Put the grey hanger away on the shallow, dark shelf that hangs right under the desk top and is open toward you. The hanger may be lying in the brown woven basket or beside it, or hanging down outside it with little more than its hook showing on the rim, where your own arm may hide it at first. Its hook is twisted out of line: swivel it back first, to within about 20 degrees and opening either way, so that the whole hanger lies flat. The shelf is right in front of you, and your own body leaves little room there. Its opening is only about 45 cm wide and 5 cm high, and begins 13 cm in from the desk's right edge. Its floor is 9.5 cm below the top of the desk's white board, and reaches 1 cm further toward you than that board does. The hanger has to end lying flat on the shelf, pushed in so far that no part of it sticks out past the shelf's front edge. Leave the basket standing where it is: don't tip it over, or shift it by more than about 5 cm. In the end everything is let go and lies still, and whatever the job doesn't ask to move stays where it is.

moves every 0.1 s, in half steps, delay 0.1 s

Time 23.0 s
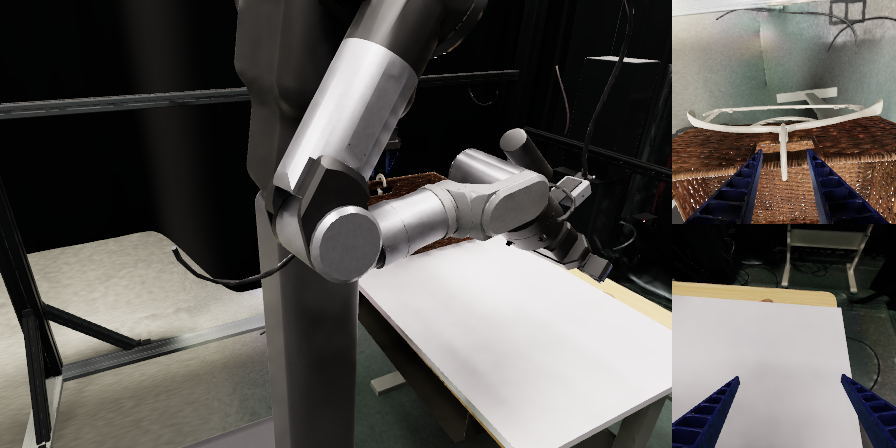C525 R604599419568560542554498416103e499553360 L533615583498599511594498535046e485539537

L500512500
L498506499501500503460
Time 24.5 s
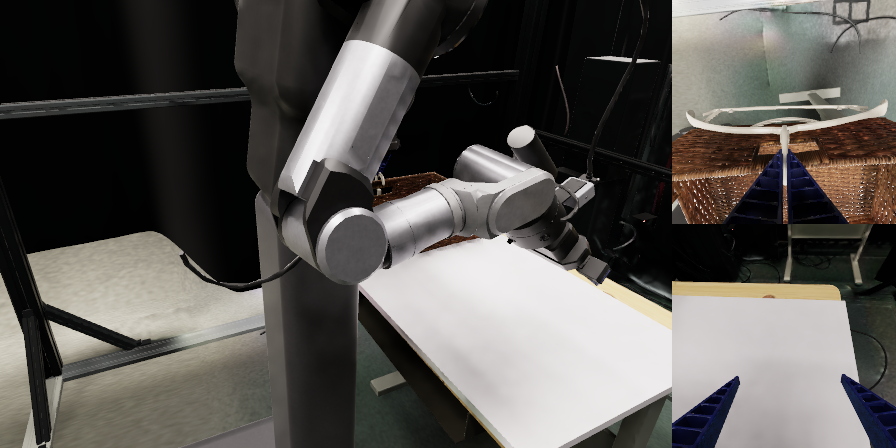C525 R604599420564564543552505415103e502554360 L532613584496599510594500535006e485538538

R515484506509506514492e558502467 L502454513
R512486506514510525492e576502463 L501438512
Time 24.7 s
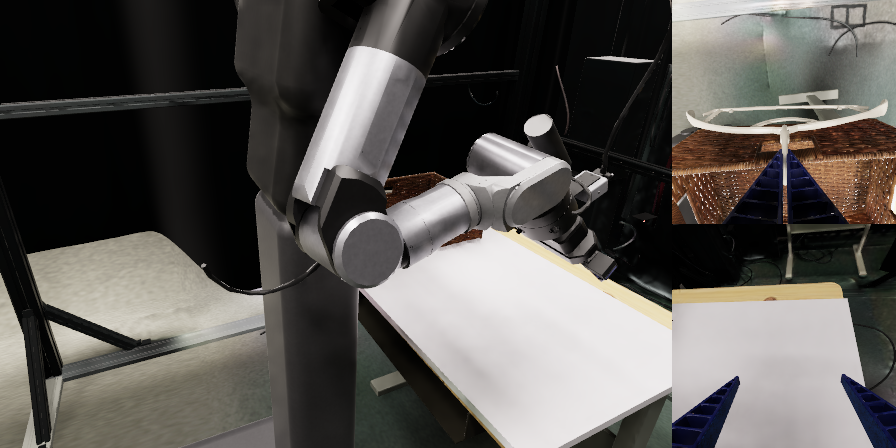C525 R605597420562566543549511413102e507555360 L531609585496599510594500535006e484536539

R512486508508504515500 L503450515
R514488503506506514495 L506450510e489470521
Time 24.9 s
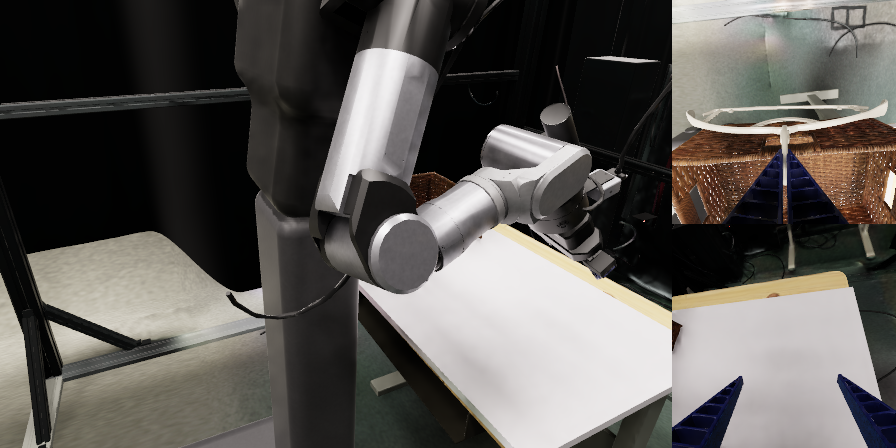C525 R606596421557569545545519413096e514555356 L531604586496599511594500535006e483534541

R511490506512508524500 L502436510e486460527
R516486504510506516500e548500491 L499444515
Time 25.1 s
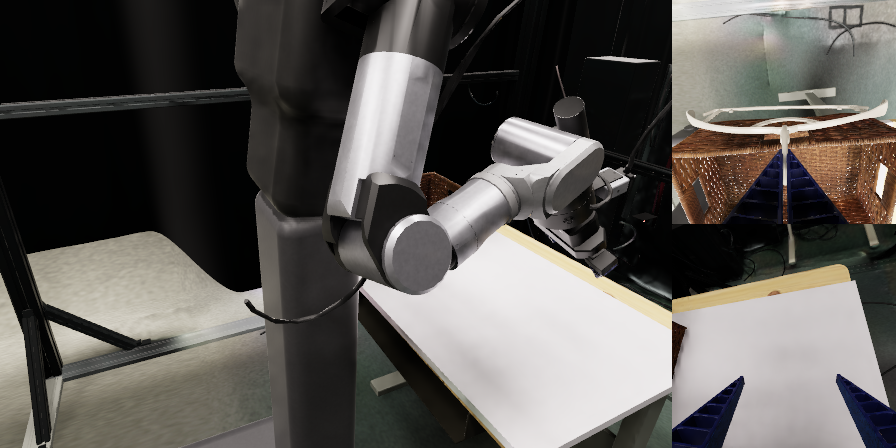C525 R607595422553571546541525413093e518556357 L531598587497599510593500536006e482532543

R515488501508508515500e544496489 L503446506
R512490504510508521500 L503432506
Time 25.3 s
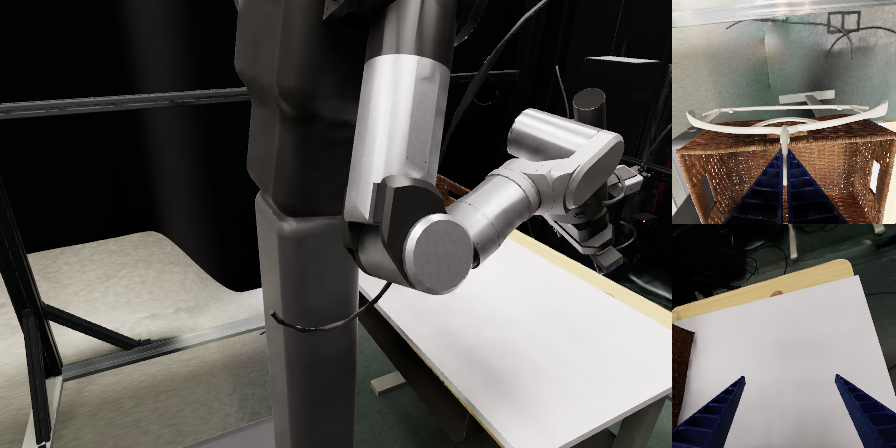C525 R608593422550573547537531413092e523556356 L530593588496599510594500535006e481528545

R514488503509508518500 L506432510e490452524
R514488503510508519492 L505434507e487446525
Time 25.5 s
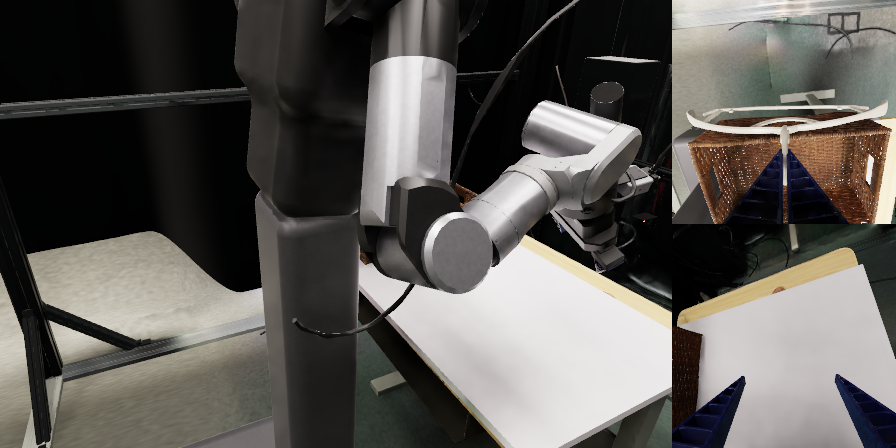C525 R609592423545575549532537413092e528556356 L530587588496599510593500536006e481525547

R513486505511508522492 L500430509
R515488501509508518500 L503438506
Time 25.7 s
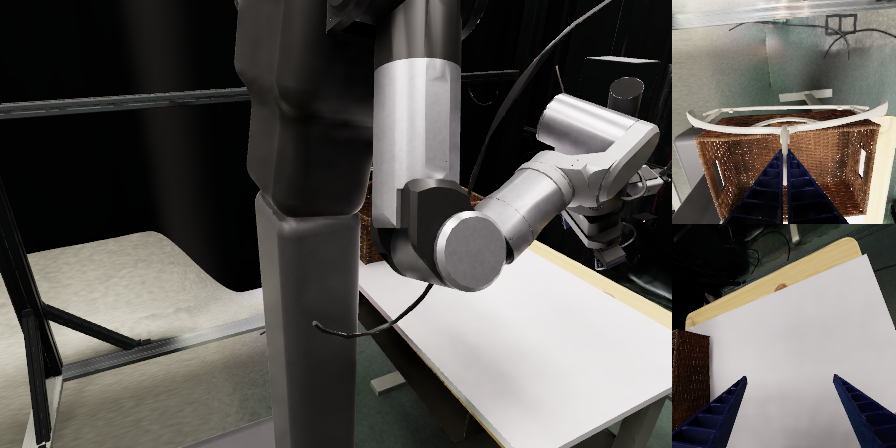C525 R610591424541576551527543414086e532556357 L530580589496599510593500536006e479520549

R513488505510508519495 L509436500
R513488505511510522500 L509428496497502496495e496444516
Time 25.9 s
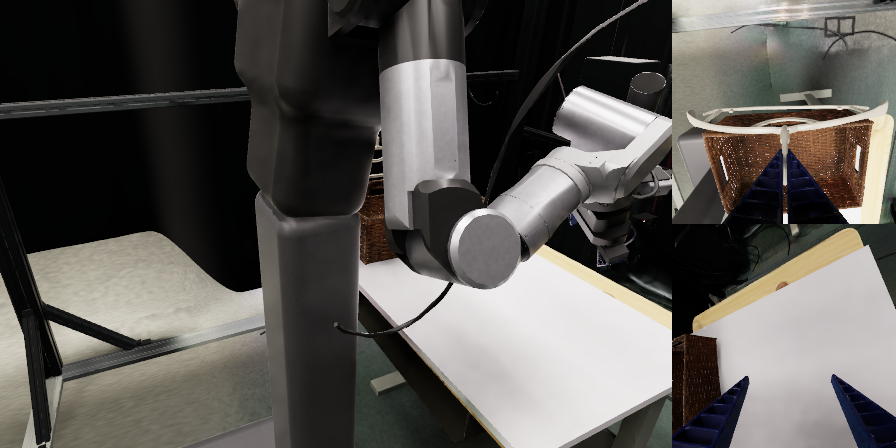C525 R611590424537577552521548415083e536556359 L529574589496599510594500535006e479516550

R514488503510508516500 L511432497e493440517
R513488505510508519500 L510444485496504500495
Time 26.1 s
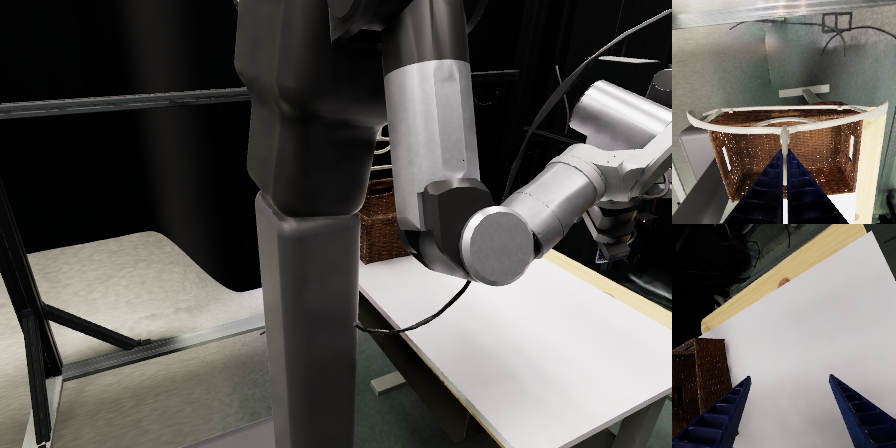C525 R612589425533577554515553416080e539556360 L531567589498600509594499535006e479512552

R513488505512508524500 L521448464488508498495
R514488503510508519500 L522452471491506495495
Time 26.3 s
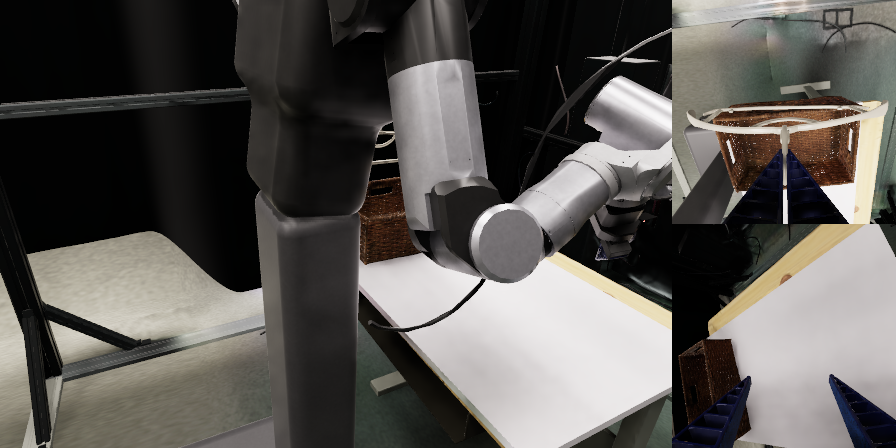C525 R613588426528577557508557418080e542555361 L532562586498600505594500533006e479507553

R512490502510508519492e530486491 L523470460488506496495
R511488506511508522492e533482488 L530482441484508496495
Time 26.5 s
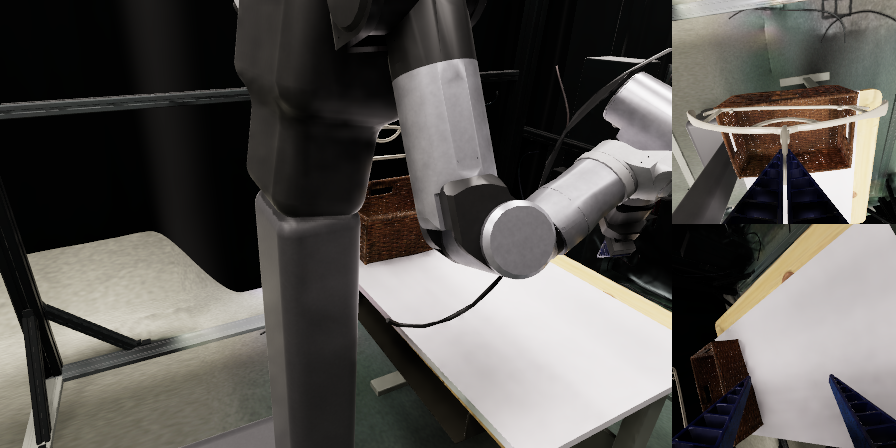C525 R614586426524577559501561421078e546554361 L534558582499600501595500531006e480503553

R512490504509508518500 L528486449487508495495
R511490506510508519495 L528492449487508495495
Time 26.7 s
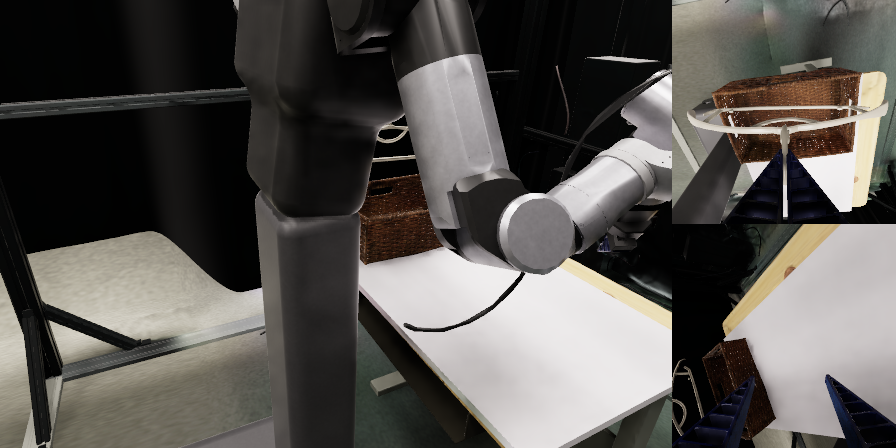C525 R615585427520576562494564423072e549553360 L537556576501600495596501529006e481502554

R513488505511508522500 L531496440482510495495
R513488505510508519500e529480488 L529500445485510494495e509490500
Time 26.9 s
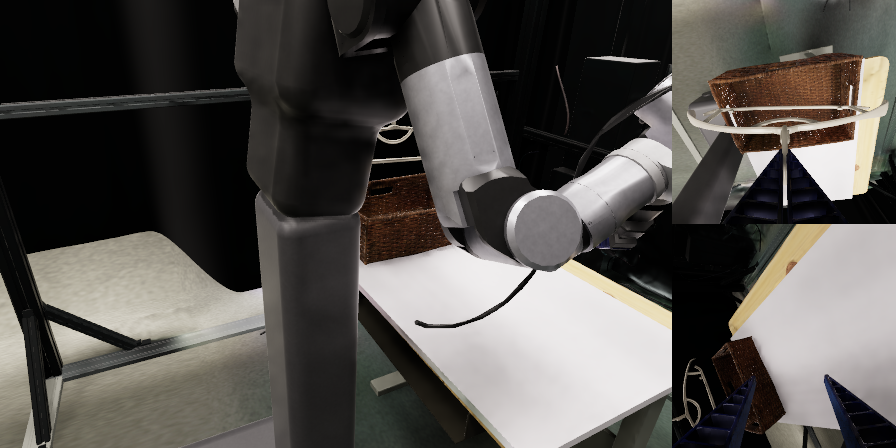C525 R616584428516575564487566426069e552552361 L540556571502599489596501526006e482501554

R513488505510508519500e528478485 L529500448487508495495e509490500
R510490503510508523500 L530500441484508496495
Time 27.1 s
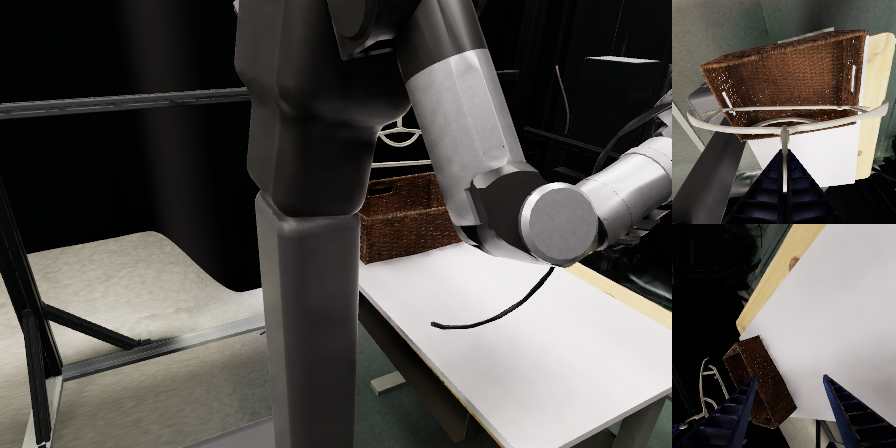C525 R617582428513573567480568430068e555550360 L542556565503599483597501523006e483501553

R509490505510508521500 L531500444485508494495
R513488505510508519492 L530500446485508494495
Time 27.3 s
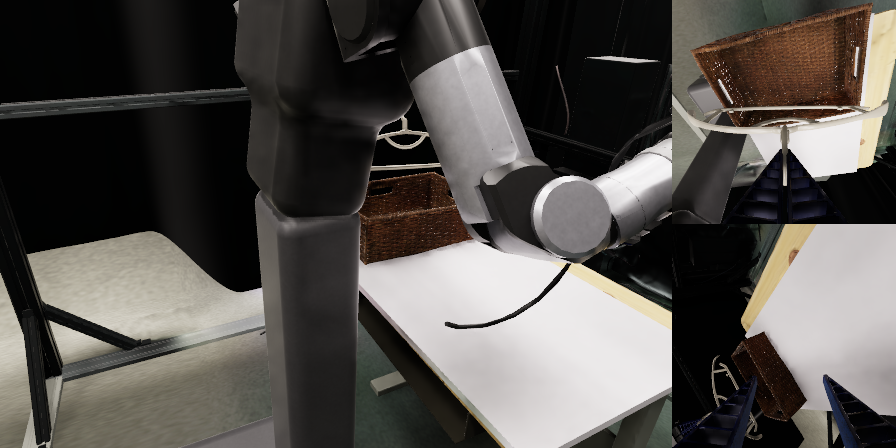C525 R618581429509571569473569433068e557549360 L545557559504597477598501521006e485502553

R512486506511508522492e525480495 L534498439483510493495e516494499
R512488504510508519500e523480490 L531498444485510494495e513486500
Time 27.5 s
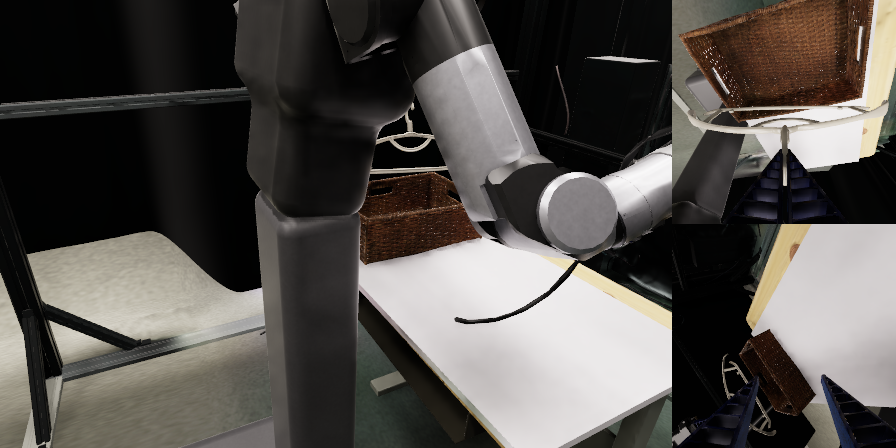C525 R619580430506569572466569437063e559548361 L549557552505596471598500518006e486503553

R510492503510508521495 L526500450486508497495
R511490506510508523500 L531500440482510495495
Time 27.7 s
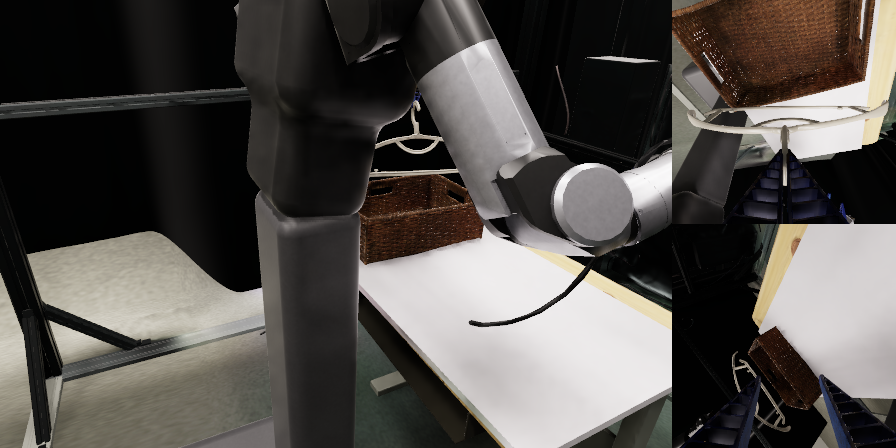C525 R620579430503566575459569440059e562546360 L551557547506594466599500515006e488502553

R512488506510508519500 L529500443485508494495
R512488506510508519500 L529498445485508494495e517496498
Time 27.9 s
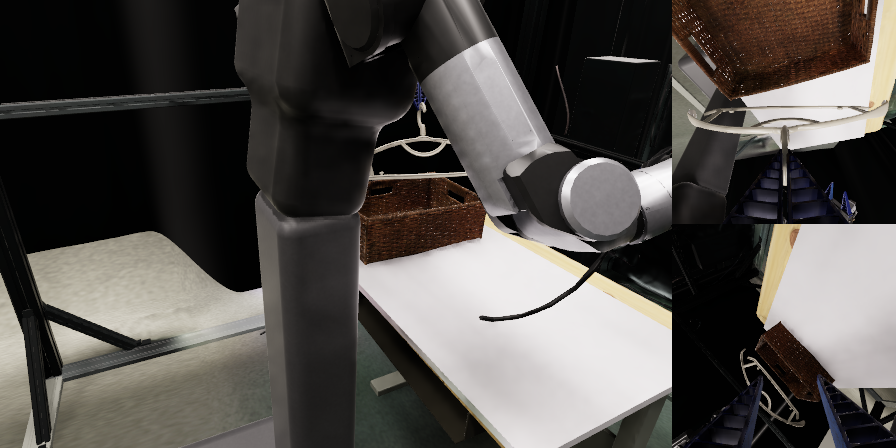C525 R621578431500564577452568444056e564545361 L554558541506591460599499512006e490503552

R512486506513508523500e522480498 L532498438482510495495e522494496
R511486506512508520500e520480492 L527500449487508495495
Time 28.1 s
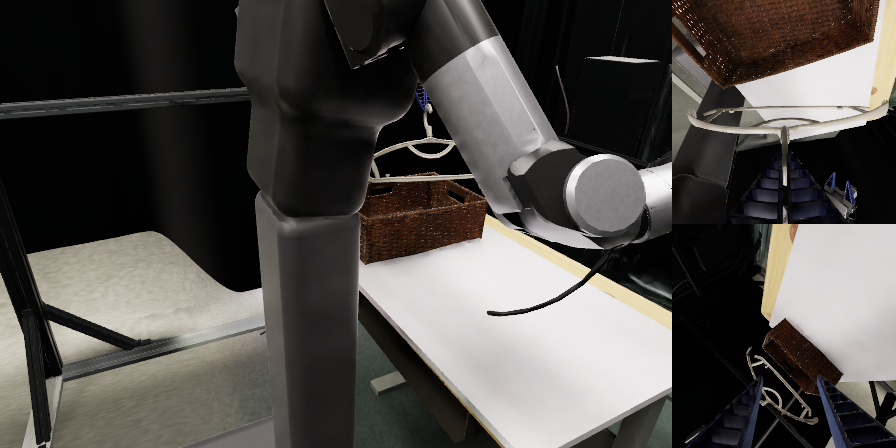C525 R622576432497560580446566449056e565544362 L557558535506588454600498509006e492504552

R510492503508508520492 L529500445485508494495
R510490507510508523492 L532500438482510495495
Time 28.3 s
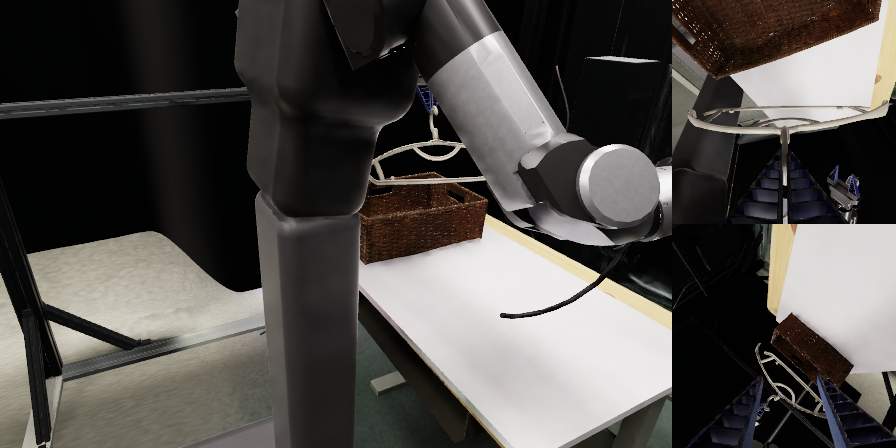C525 R623575432496556582439564453054e567542361 L560558529506586449600497507006e495505551

R511488506510506521500 L529498443485508494495
R512488504510508519495 L529498445485508494495e524504492
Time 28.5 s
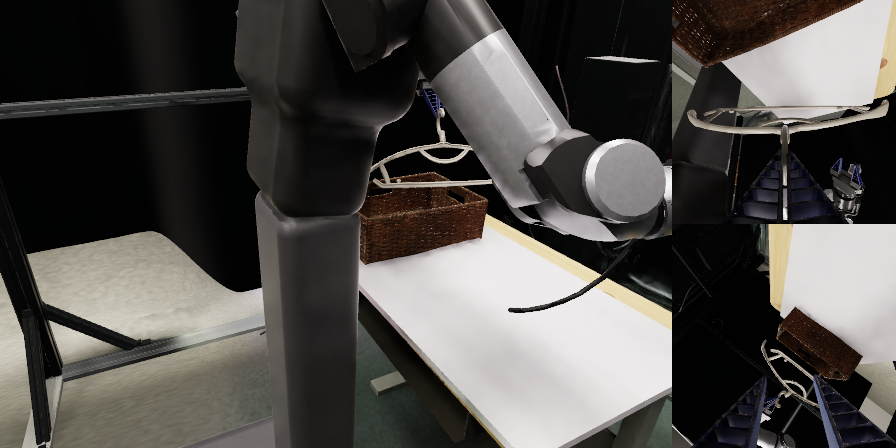C525 R624574433493553585433560457049e569541363 L563558523506582443600496504005e497507550

R512484506513510523500 L532498438482510495495e531504489
R511488506511508522500 L528500447484508496495
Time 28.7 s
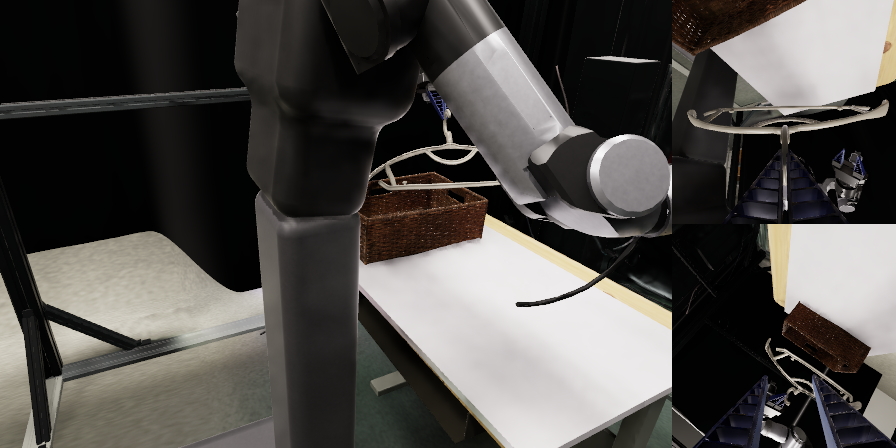C525 R625573433492549587428557461046e571540364 L566558517505578438600495502005e500508549

R512488508512508520500e517484502 L528498447485508494495
R512486508513508523500e515482501 L531500440483508493495
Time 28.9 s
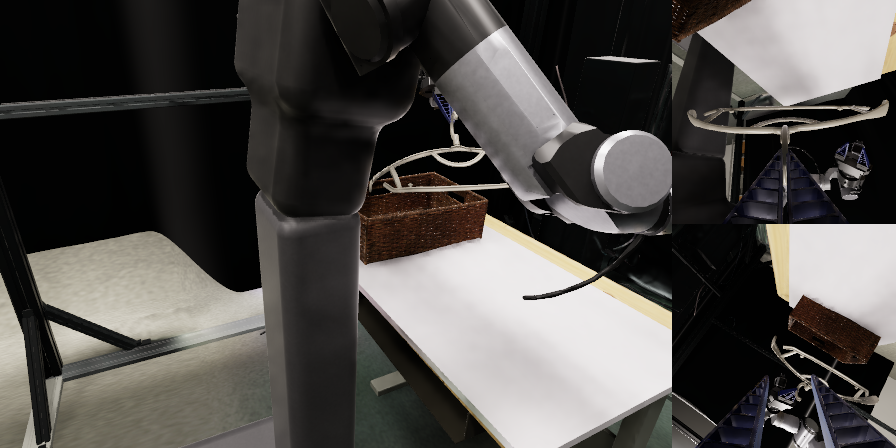C525 R626571434491544589422553466044e572539365 L569559511504575434600494499005e503509547

R510494503508506520500 L529498443483508493495
R511488506510508521492 L529498445485508494495
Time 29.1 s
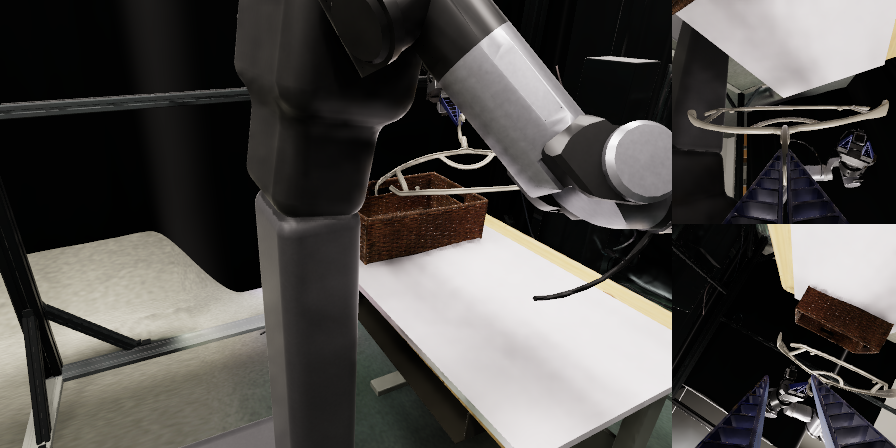C525 R627570435490540591418548470044e574537365 L572559505504570429600492497005e507512545

R511486506510508521492 L529498443483508493495
R510488507510506519500 L528498447485508494495
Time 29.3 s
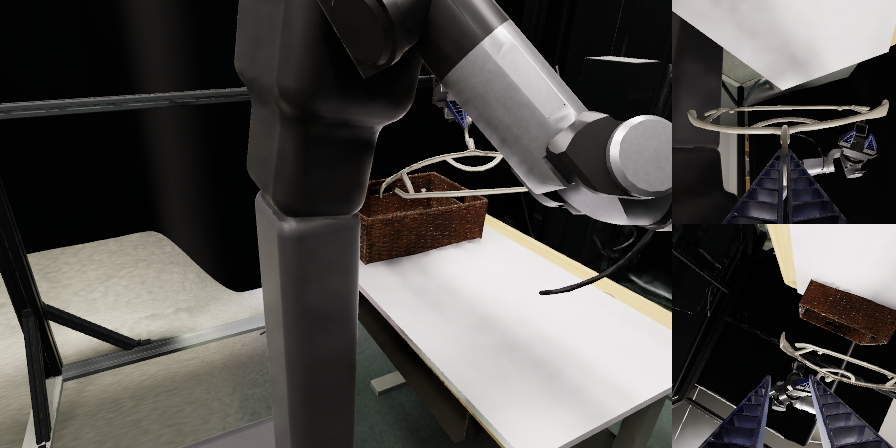C525 R628569435490536593413543474039e575536366 L574559499503566425599490495005e510514543

R506492505508504511500 L517496471492504498495e522494489
R504494505506504510495 L513494475493504496495e518490491
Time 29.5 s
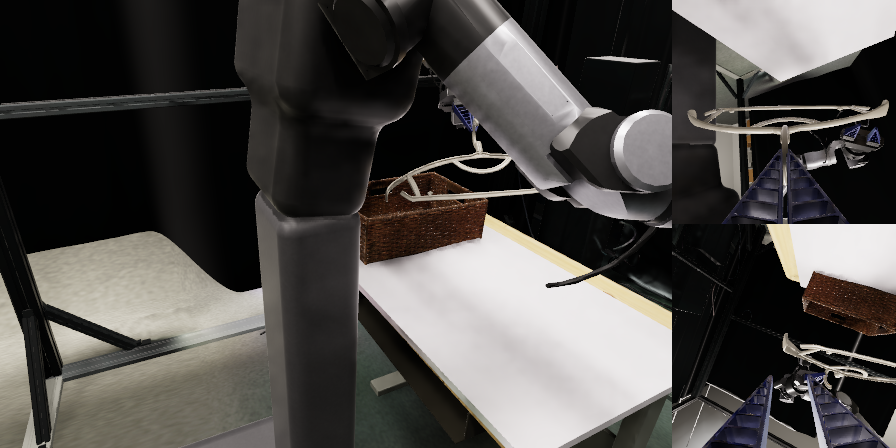C525 R629568436490533594411538477037e576535367 L577560495502562422599488493005e513515541

R504494505506504510495 L515500476493504496495
R504494505504504509500 L515498472492504498495
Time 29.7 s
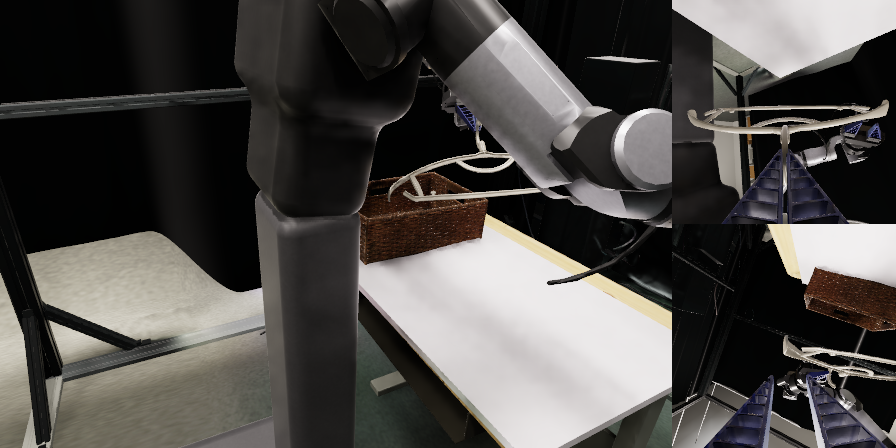C525 R630567436490531595409536479033e577535368 L578560492502560420599487492005e514515540

R504492502504504509500 L512496477495504497495
R504494502503502506500 L509496482495504497495
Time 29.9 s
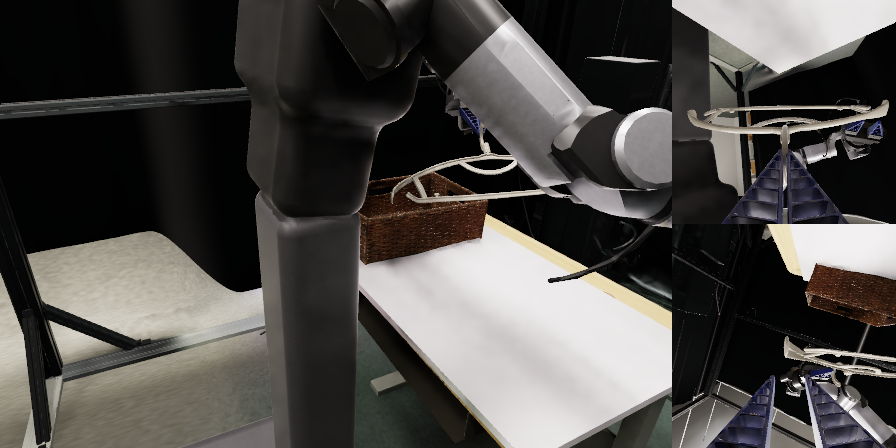C525 R630567436491529595408533481032e577534368 L579560490501558419599487492005e516516538

R503496504504502505500 L507496486495504497495
R503496504 L506494488
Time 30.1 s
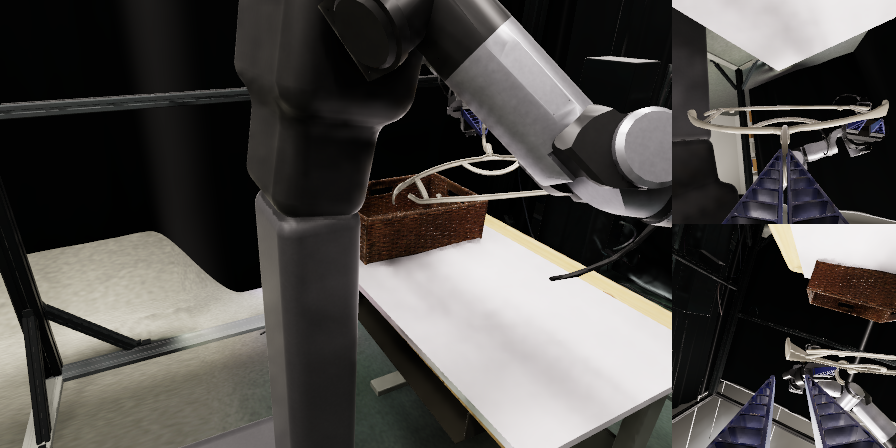C525 R630566437491528596407531482032e577534369 L580560488500557418599486491005e518516537

R504496502503502504500e504492493 L507494486496502498495
R504496502503502506500e505490494 L508494484
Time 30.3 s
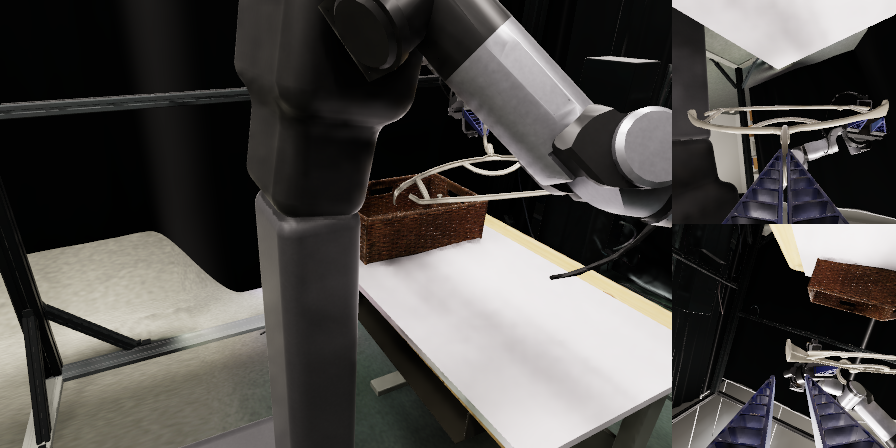C525 R631565437491526596406531483032e578534369 L580560487500556417599486491005e518517536

R500506500 L507496486496502498495e511490497
L506496492e507488499
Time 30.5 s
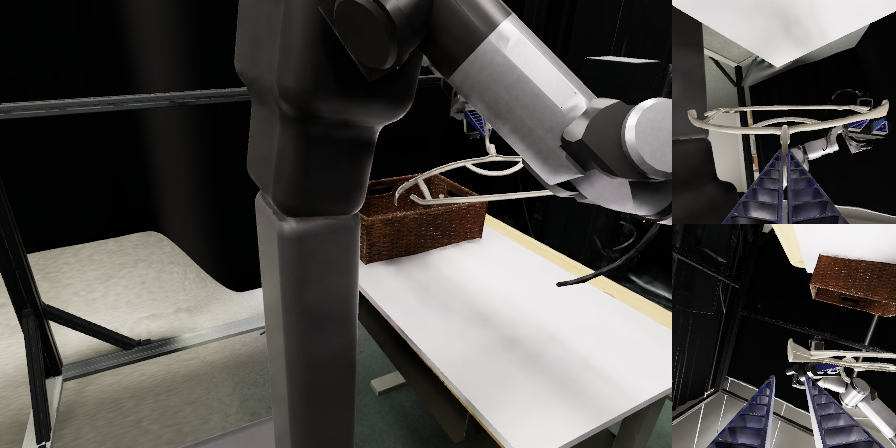C525 R631565437491525596406529484032e578533368 L581560486500555416598485490005e519517536

hold
L502496501
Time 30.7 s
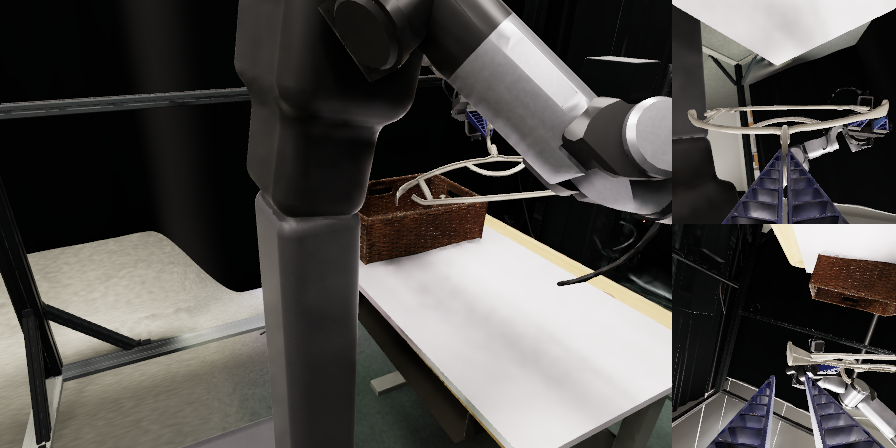C525 R631566437491525596406529484032e578533368 L581560485499554416598486490005e520516535

L501494498
L501494498
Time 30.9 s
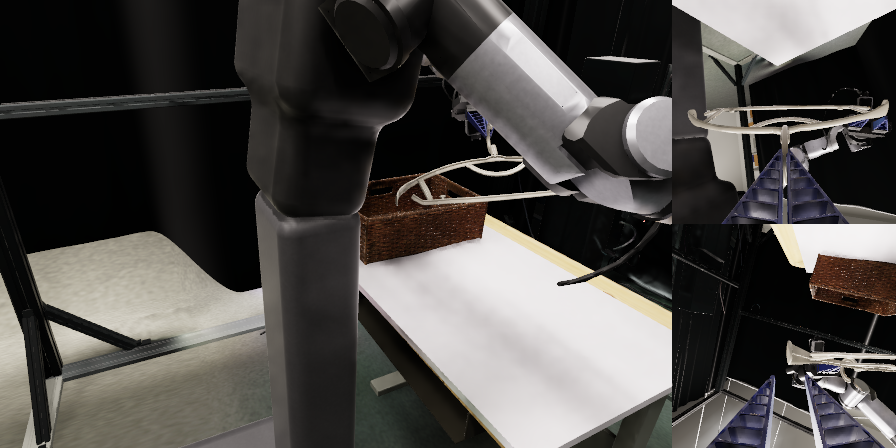C525 R631566437491525596406529484032e578533368 L581560485500554416598485490005e520516535

L501496498
hold
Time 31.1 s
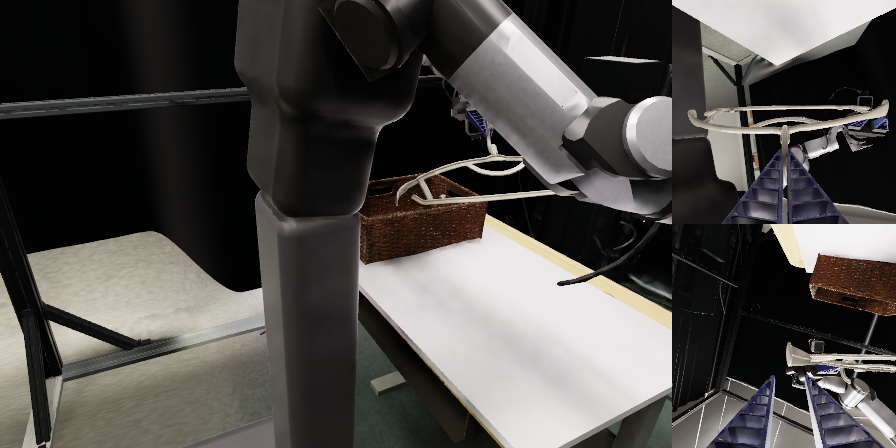C525 R631566437491525596406529484032e578533369 L581560485500554416598485490005e520515536

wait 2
R499506515
R499514529502500501500
R496516534
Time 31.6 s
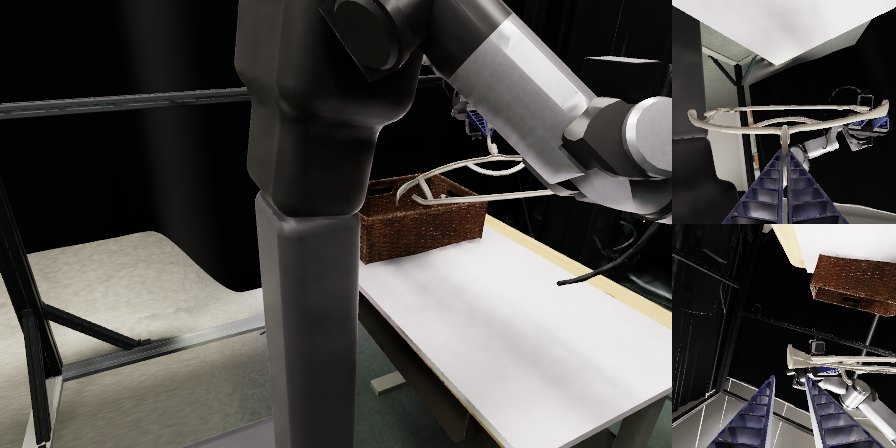C525 R631566439491525596406529484032e579533369 L581560485500554416598485490005e520515536

R499514529
R499508515
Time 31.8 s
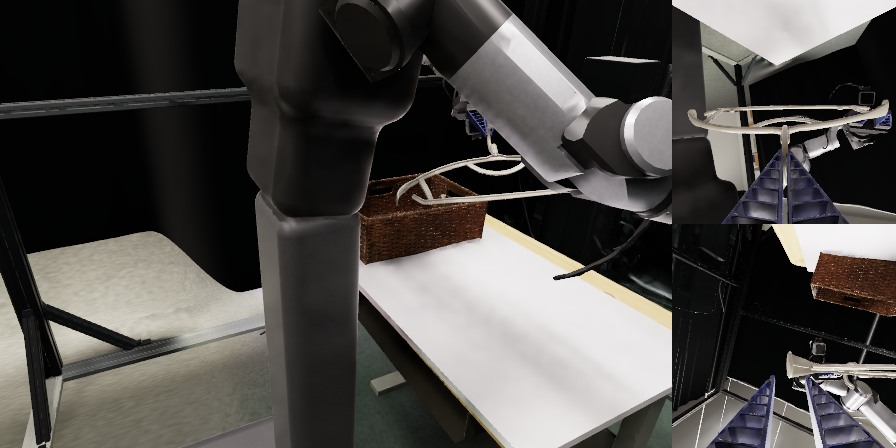C525 R631568442491524597405529484032e579533372 L581560485500554416598485490005e520515536

R498504512
R497506514
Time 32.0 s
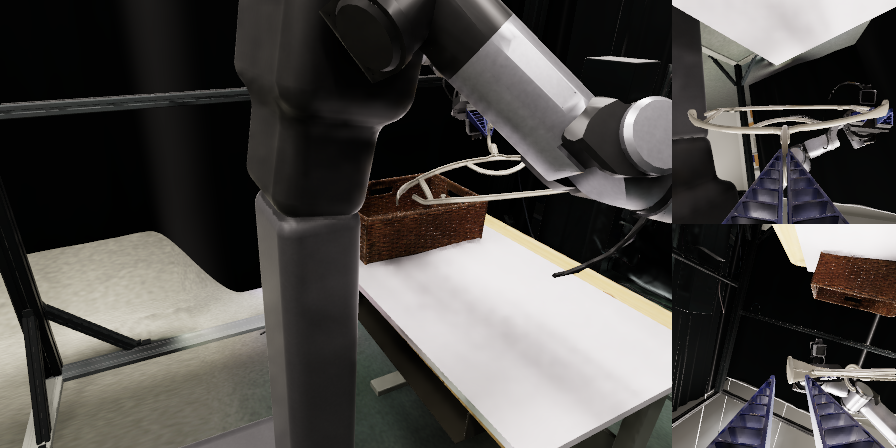C525 R631568444491524597405529484032e579533373 L582559485500554416598485490005e520515536

R496506516e504498509
R497508514e504496509
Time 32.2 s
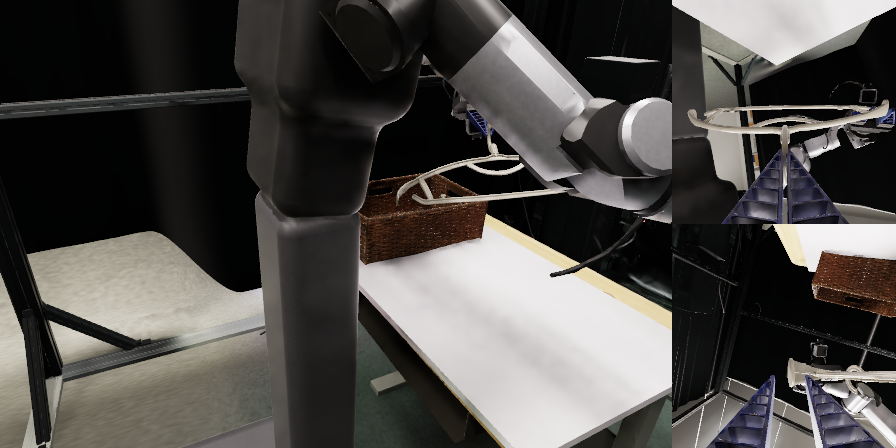C525 R631568445491524597405529484032e579533373 L582559485500554416598485490005e520515536

R498506512
R498504512
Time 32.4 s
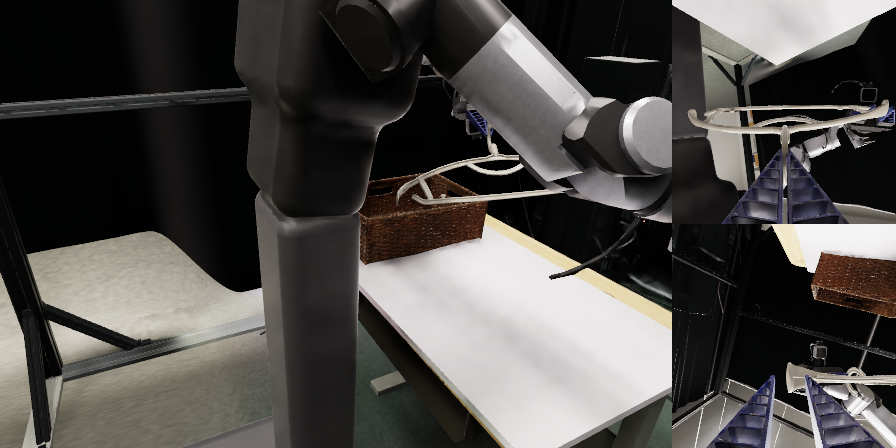C525 R631569446491525597405528484032e579533373 L582559485500554416598485490005e520515536

R498504512
R498502508501498503468
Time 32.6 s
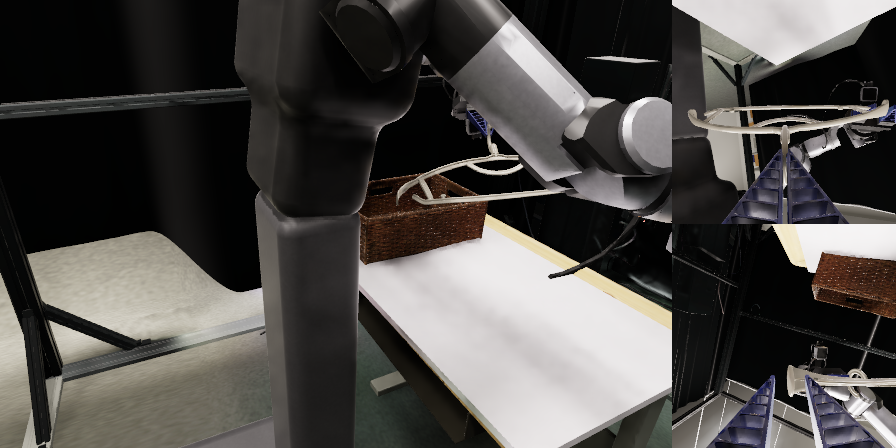C525 R631569447491524597405528484032e579533374 L582559485500554416598485490005e520515536

R498502504499500502468
R498502504499500502483e496504498
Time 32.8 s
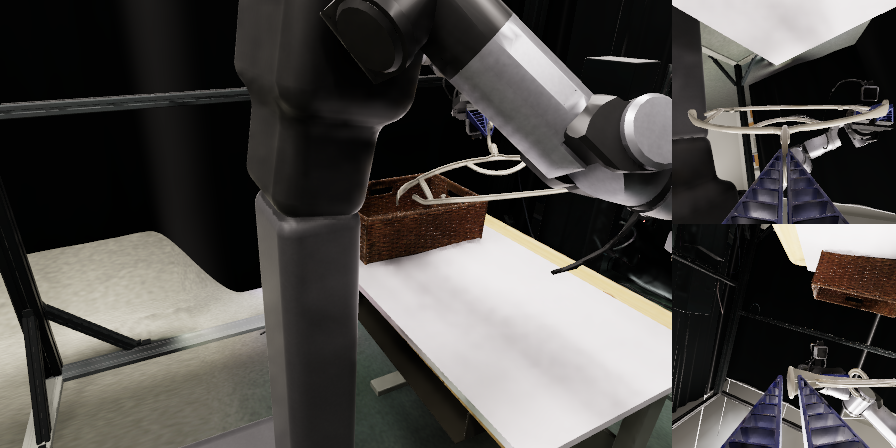C525 R631569448491524597405528484013e580533375 L582559485500554416598485490005e520515536

R497502501500500500492
R497500501500500500492
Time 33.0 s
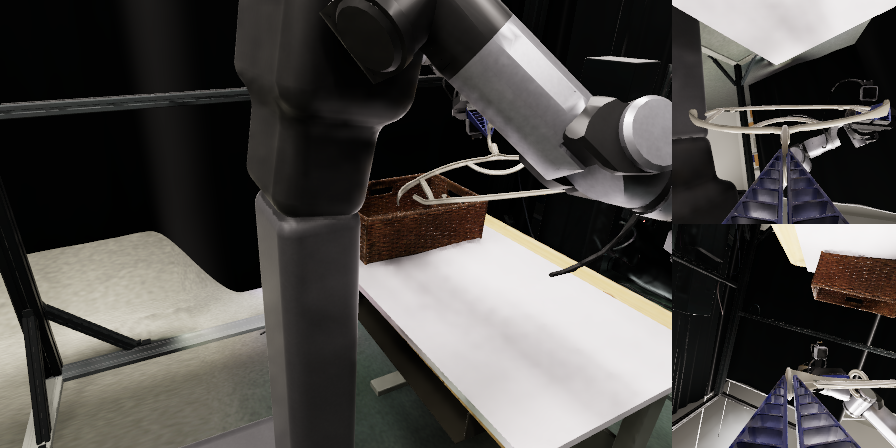C525 R631569448491524597405528484009e579533375 L582559485500554416598485490005e520515536

R497500501500500500492
hold
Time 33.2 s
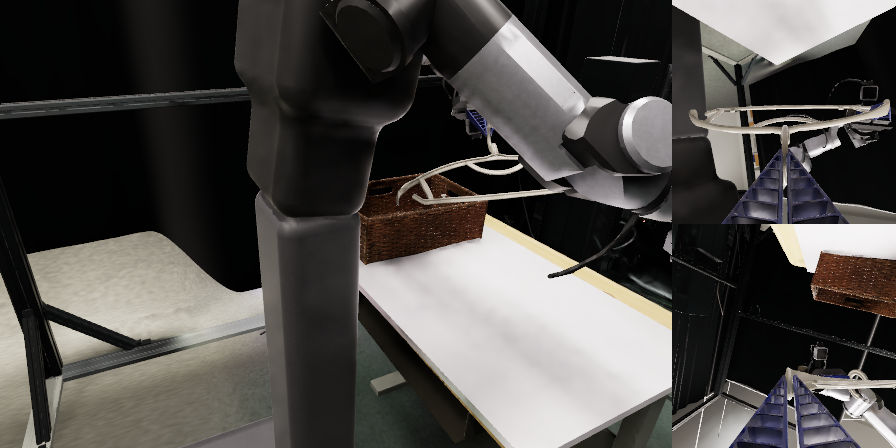C525 R630570448491525596405528484009e579534374 L581559485500554416598485490005e520515536

hold
hold
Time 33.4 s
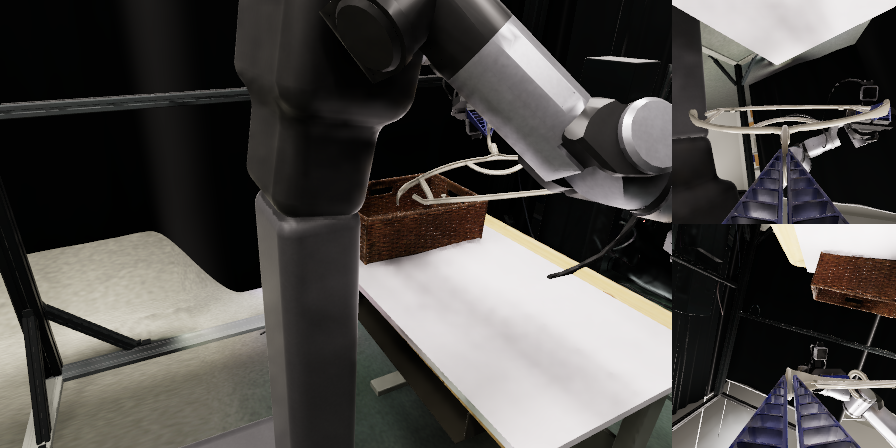C525 R630570448491525596405528484009e579534374 L581559485500554416598485490005e520515536

hold
L503500499500508487495
L504500500499516472495
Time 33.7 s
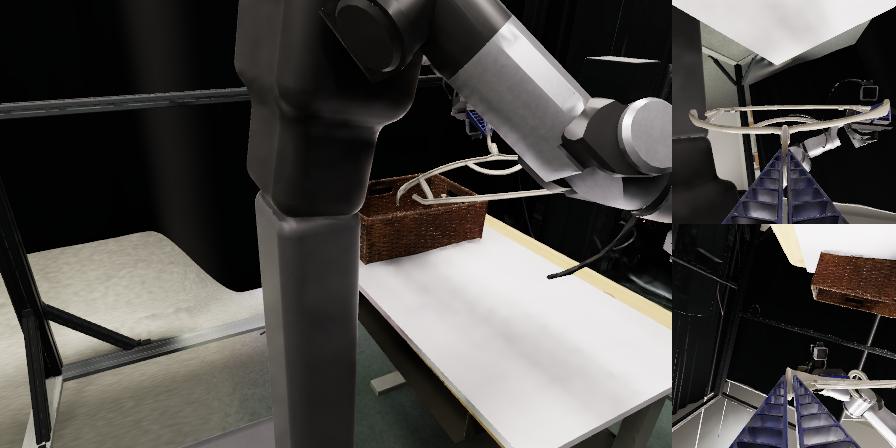C525 R630570448491525596405528484009e579534374 L582559485500554416598483488005e520515535

L506498501499520468495
L505498498500518469495
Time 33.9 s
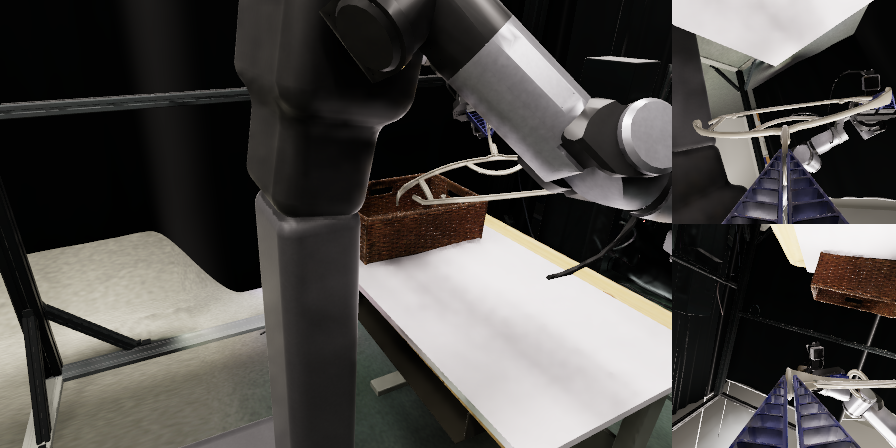C525 R630570448491525596405528484009e579534374 L582559485500554416594471482005e520516535

L505496498500518469495
L505498498499520468495
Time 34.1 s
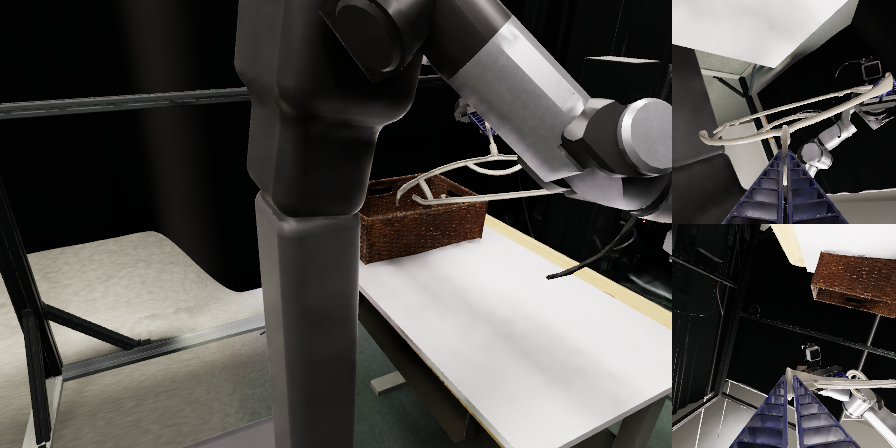C525 R630570448491525596405528484009e579534374 L583559485501554416588460475005e521516534

L505498498500518470495
L504496497500518470495
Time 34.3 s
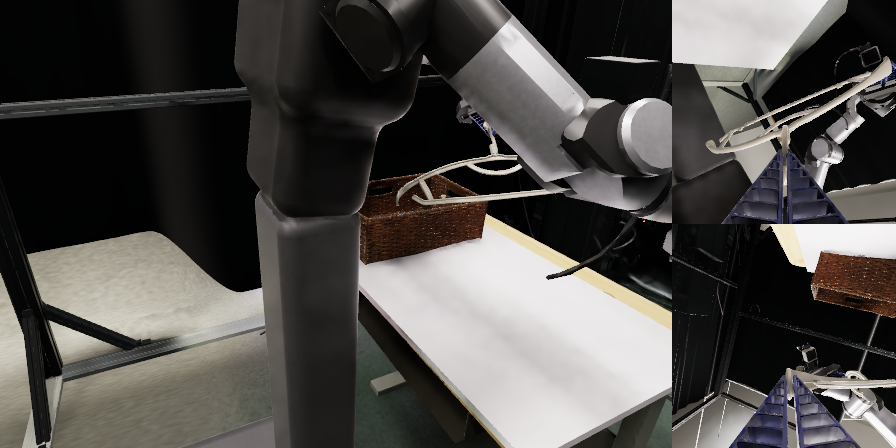C525 R630570448491525596405528484009e579534374 L583559485501554416581450469005e522516534

L504496497500520469495
L504496497500520470495
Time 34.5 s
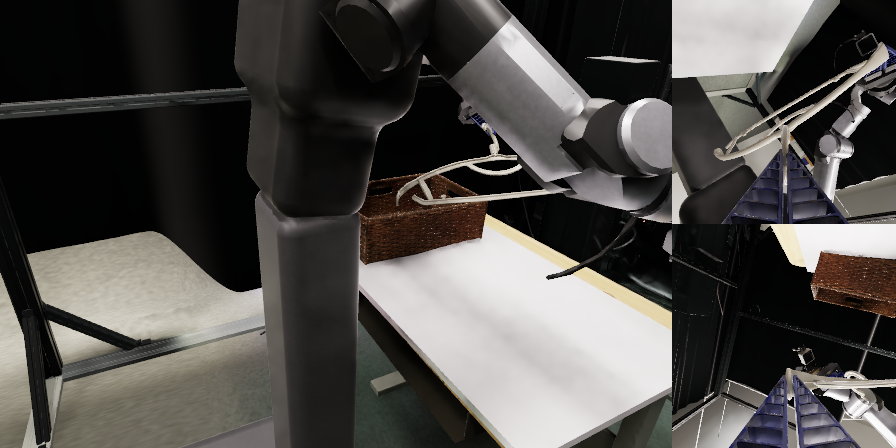C525 R630570448491525596405528484009e579534374 L584559485501554416572441464005e522516533

L504496497500518470495
L502496496498518470495e501490503
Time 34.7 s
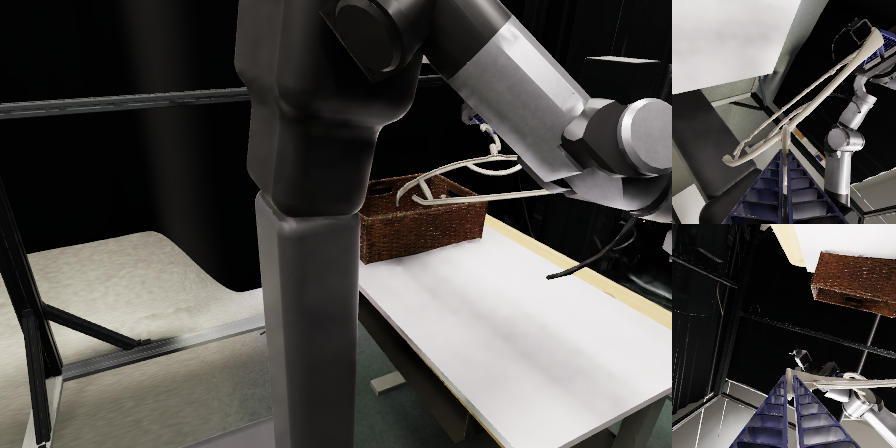C525 R630570448491525596405528484009e579534374 L584558484501554416562433459005e523515533

L501496498499520468495e501490503
L502498501502518470495
